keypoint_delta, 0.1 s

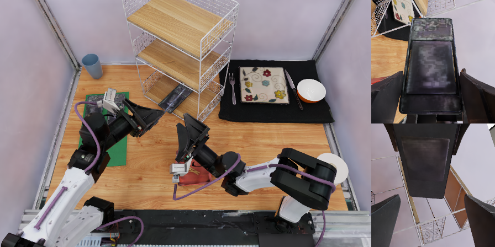R -26 696 409, -76 -34 56, 27 -94 -19, 87. L -107 678 426, 68 10 73, 35 -91 -21, 75. Camera 971, -2 86 51, 100 2 0

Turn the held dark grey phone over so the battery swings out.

R518500478498521496520514543 L494539512504545487509441504
